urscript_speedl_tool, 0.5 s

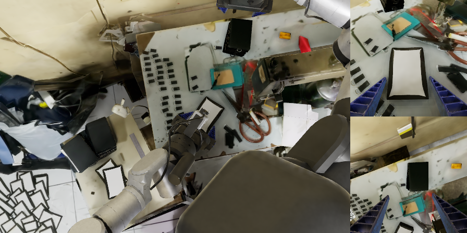R 192 850 501, 2 97 25, 99 1 -13, 84. L 91 1014 201, 46 61 64, 82 -1 -57, 83. Camera 1042, 0 98 21, 100 0 0

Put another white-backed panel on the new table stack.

speedl(in_tool([0.000, 0.000, 0.000, 0.00, 0.00, 0.00]), a=5) # right
rq_move(48) # right
speedl(in_tool([0.002, -0.007, -0.058, 0.00, 0.00, 0.00]), a=5) # left
rq_move(47) # left
